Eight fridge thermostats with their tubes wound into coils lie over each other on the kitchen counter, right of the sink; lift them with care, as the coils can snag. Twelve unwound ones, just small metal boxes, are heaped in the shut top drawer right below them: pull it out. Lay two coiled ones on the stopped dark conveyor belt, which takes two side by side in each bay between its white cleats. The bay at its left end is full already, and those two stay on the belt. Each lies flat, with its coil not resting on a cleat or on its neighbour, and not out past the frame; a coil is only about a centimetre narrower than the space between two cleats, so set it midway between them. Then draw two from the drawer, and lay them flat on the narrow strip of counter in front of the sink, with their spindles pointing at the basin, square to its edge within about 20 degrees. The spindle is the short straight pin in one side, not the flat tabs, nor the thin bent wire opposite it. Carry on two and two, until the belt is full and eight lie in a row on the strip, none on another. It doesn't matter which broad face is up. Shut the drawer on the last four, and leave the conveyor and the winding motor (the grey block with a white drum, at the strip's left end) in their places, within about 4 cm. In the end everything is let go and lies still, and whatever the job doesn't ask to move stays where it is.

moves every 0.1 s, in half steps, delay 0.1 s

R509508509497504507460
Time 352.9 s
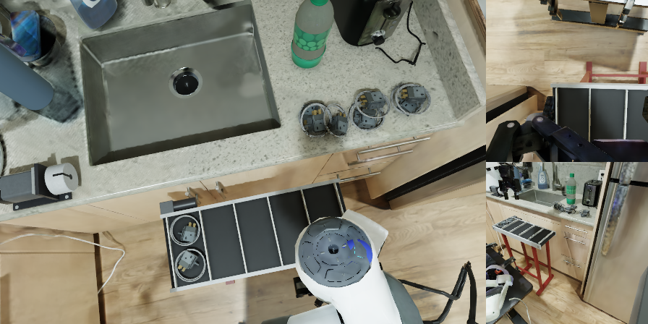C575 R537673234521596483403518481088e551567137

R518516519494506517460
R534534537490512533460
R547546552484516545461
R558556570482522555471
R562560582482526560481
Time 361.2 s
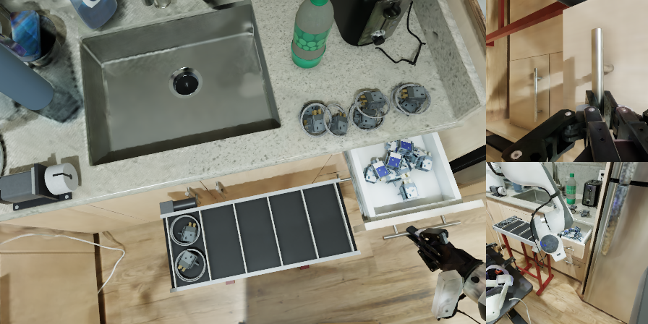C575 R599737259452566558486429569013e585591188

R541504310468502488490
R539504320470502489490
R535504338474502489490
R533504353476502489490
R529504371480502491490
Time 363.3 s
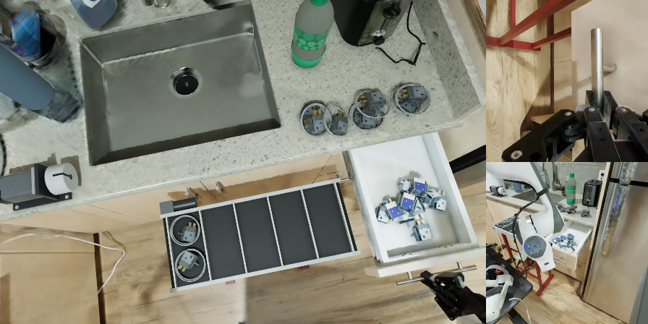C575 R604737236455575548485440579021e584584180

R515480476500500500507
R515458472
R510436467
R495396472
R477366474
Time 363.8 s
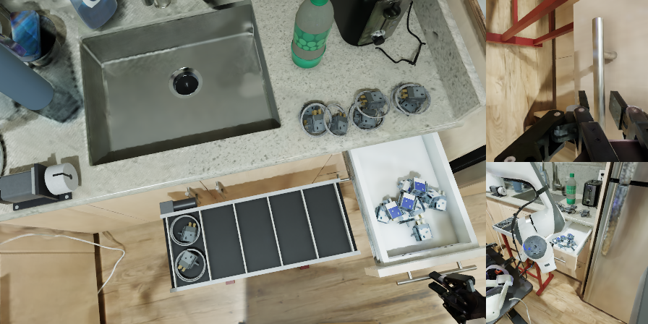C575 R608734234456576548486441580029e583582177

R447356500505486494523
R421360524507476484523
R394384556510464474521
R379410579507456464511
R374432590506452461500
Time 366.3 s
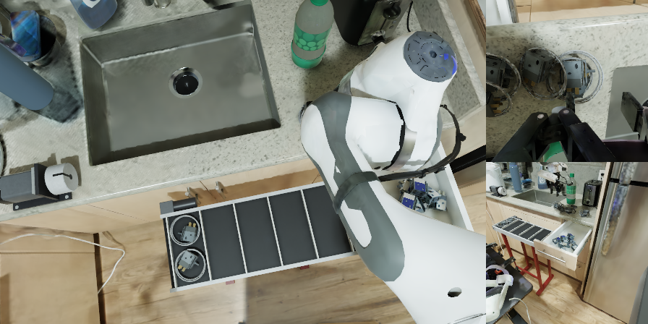C575 R536682323481597517402484485052e553588196

R508500501498490495500
R510498498498490495500
R509498495498490495500
R506498496497492497500
R505500498
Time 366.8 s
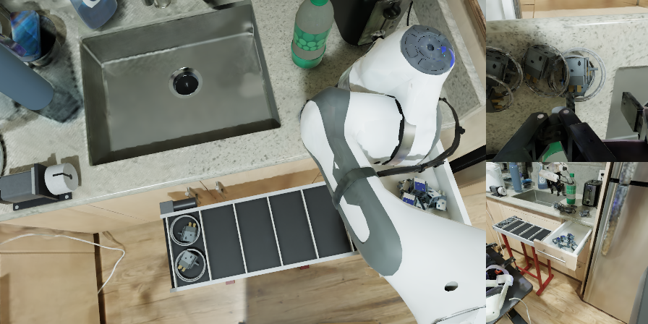C575 R537682323483597516403486482052e554589197

hold
hold
hold
hold
hold
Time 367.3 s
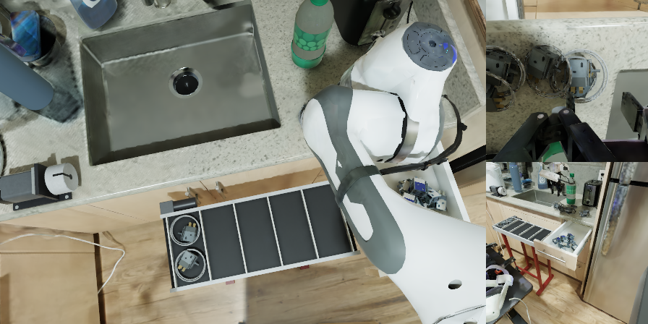C575 R538682323483597515403486480052e555590197

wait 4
R520498509
R541500521
R582500541503502499500
R616504559503504497500
R636508572503504497500
R642510579504504495500
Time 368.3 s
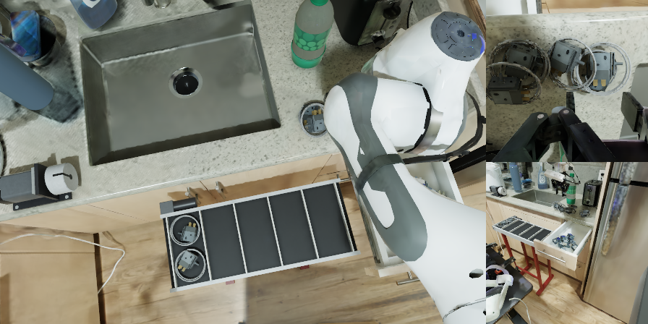C575 R552681329484597517402487482052e558594201

R622510574
R601510569
R569506557503500497500
R547504547
R525502533
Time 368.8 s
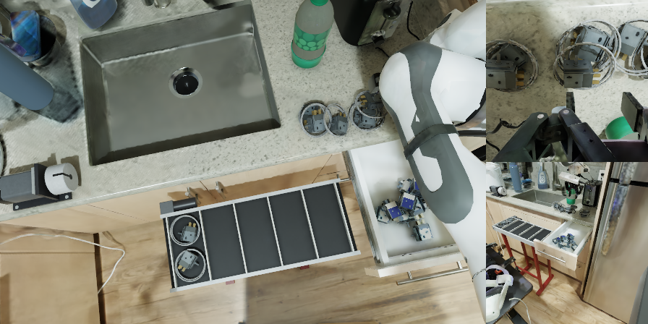C575 R572682338485597518402488484052e565604208

R510500522
R502500514
R500500511
R499500508
R499500506
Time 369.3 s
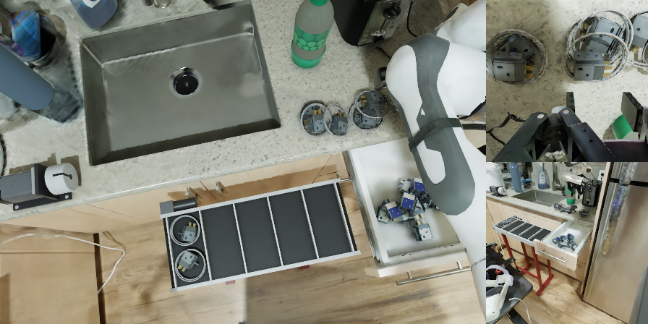C575 R573682341485597519402488484052e566607210

hold
hold
hold
hold
hold
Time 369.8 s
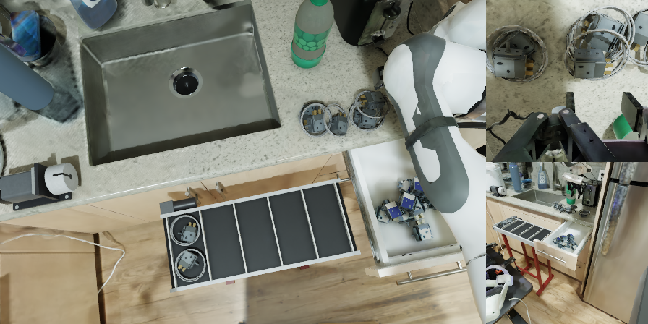C575 R573683341486597519402489483052e565608210

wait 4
R498502495
R498506490
R497518488
R493532486
R491546491
R489556500
R488564508
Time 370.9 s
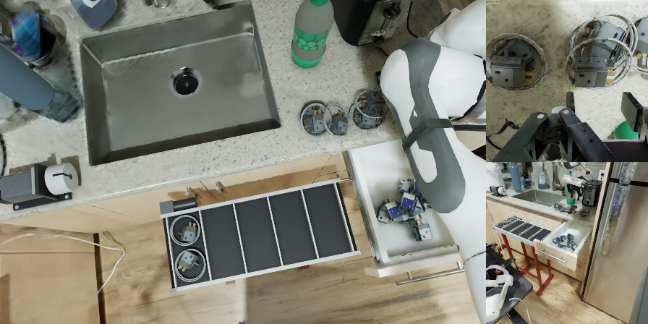C575 R573687340486597517402489483052e565609211

R488568512
R487562514
R490552513
R491534511
R493520510
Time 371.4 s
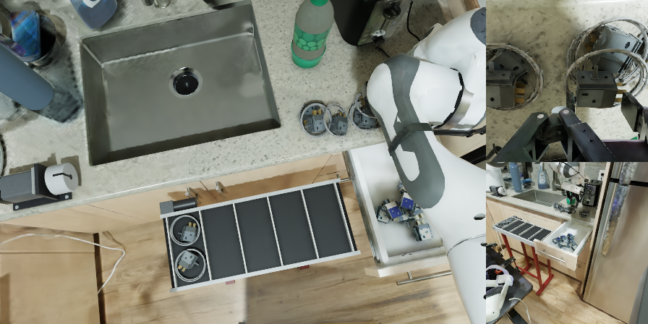C575 R571698341486598517402489483052e565612213

R496508509
R497502507
R497502507
R497502507
R496504505
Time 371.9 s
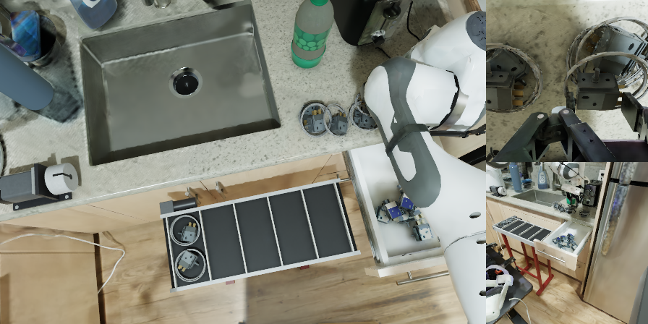C575 R571699342486597518402489483052e565613213

R495504502
R496502500
R497500497
R497500497
R500500496
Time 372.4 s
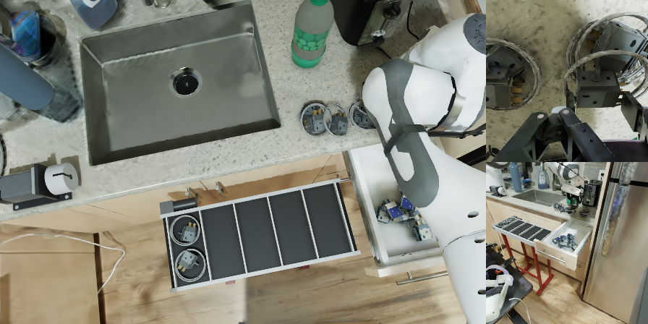C575 R571700343487597519402490483052e565613213

R500500496
R500498496
R500498496
R500498496
R500498496
R500498496
R500498496
R500498496
R500500496
R500500496
hold
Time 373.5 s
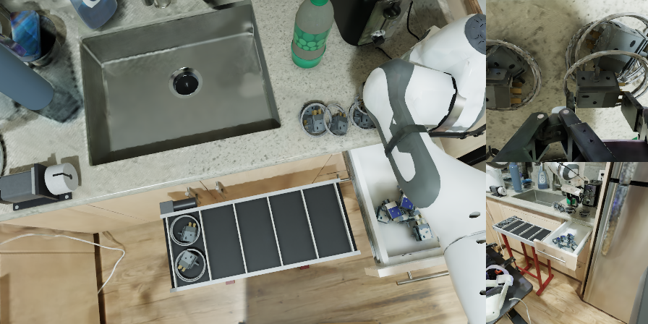C575 R571700342486597519402489484052e565613213

hold
hold
hold
hold
R500500500498500499460
R500500500498500499460
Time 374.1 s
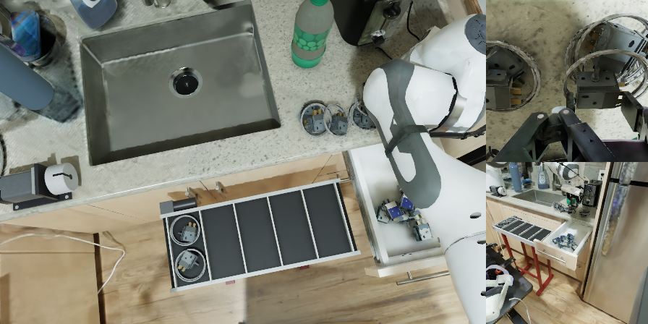C575 R570700342486597519402489484049e565613213

R500500500498500499460
R503502499498502499461
R502488501498500499461
R502472501498500499461
R501454494
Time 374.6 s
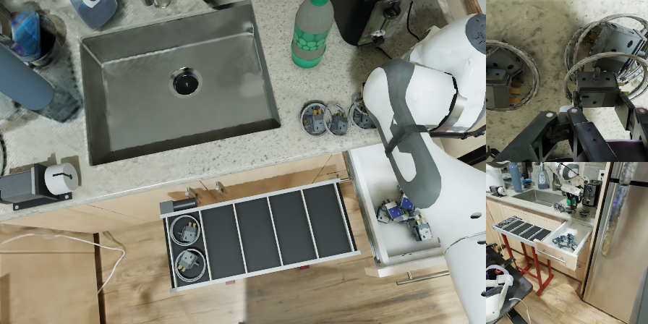C575 R570699342486597519402489483040e565612212

R501436492
R493424473502506496490
R484420453502508496490
R460436412502518495490
R438450378503526493490
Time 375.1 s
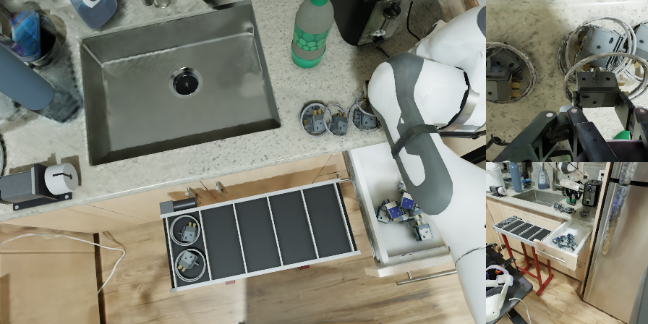C575 R568690337485597518402488485040e563603207

R420462350505532489490
R414468330506534487490
R412476320507536485490
R412482320508536486490
R407496331510536487490
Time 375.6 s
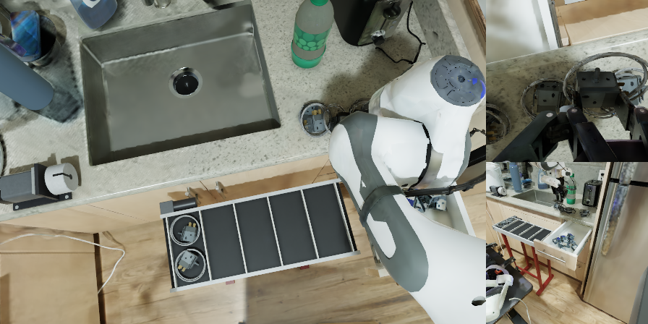C575 R551688311493598519400493503040e555583189

R402508342514536489490
R394524360516536489490
R387536375517536490490
R381548394517534492490
R376554409518532495490
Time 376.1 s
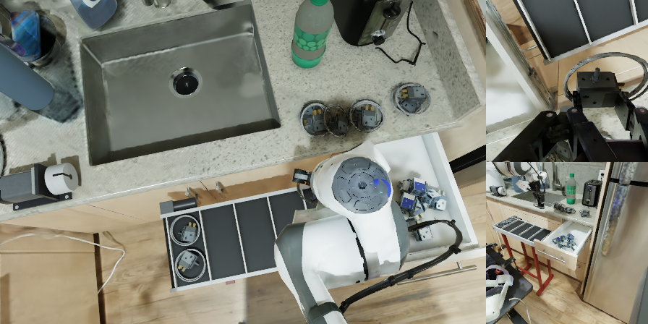C575 R533695286504598521403499523040e549573173

R373558421520532496490
R372562429520532496490
R368564432519532497490
R363570439520530500490
R360576442520530500490
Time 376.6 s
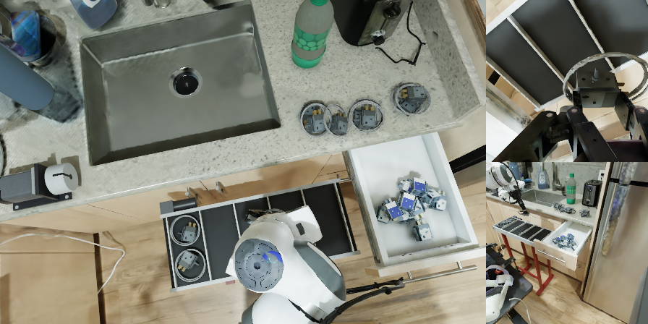C575 R508711264516595526410503544040e541574171

R357580443520530500490
R362578445517528501490
R365574453518528499490
R387572473518522499490
R406572489516518498490
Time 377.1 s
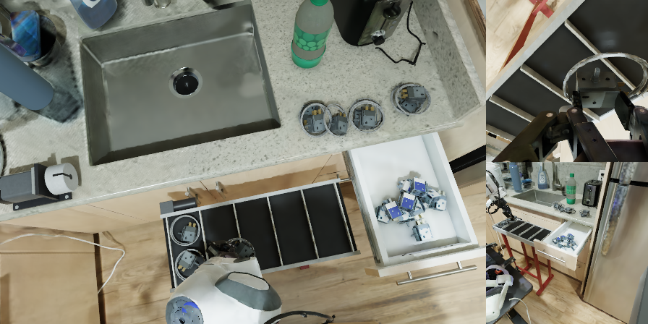C575 R486726248523593529419501559040e528579176

R435570508513510499490
R456568524511506500490
R470558533510502502490
R472548533509500504490
R467530529508498506490
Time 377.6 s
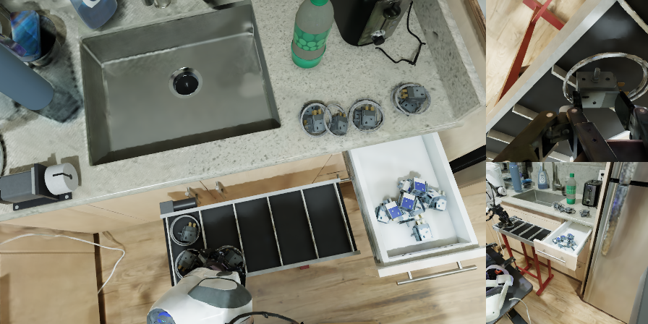C575 R483738246527591530423502564040e519586180

R463516525507496508490
R462506522507496508490
R462506520506496507490
R462506520506496507490
R462506520506496507490
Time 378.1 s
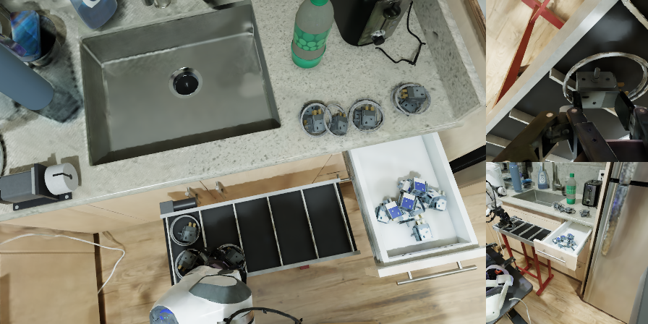C575 R482740247527591531423501564040e517588182

R468506517506498507490
R480506511
R491502505
hold
R501494498
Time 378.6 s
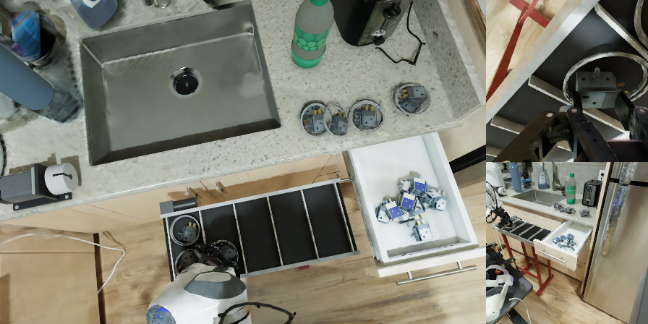C575 R478741249524591533422497563040e515590183

R503494499
R503494497
R503494497
R502494496
R502494496
R502494496
R502494496
R502496496
R504496495
R504498495
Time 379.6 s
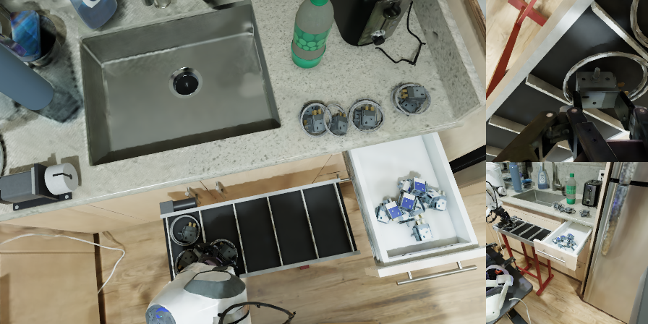C575 R478741249523591534422497563040e515589182

R504500495
R503500497
hold
hold
hold
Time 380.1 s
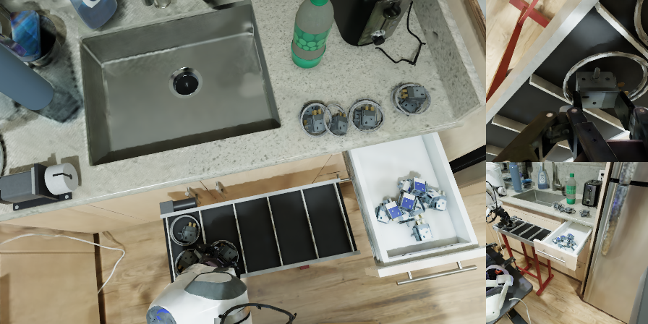C575 R478741249524591533422497563040e516589182

hold
R501504498502498496490
R503508497502498495490
R506512496505500494490
R509514495506500492490
R510516498507502490490
R508518497507502490490
R506516501506502492490
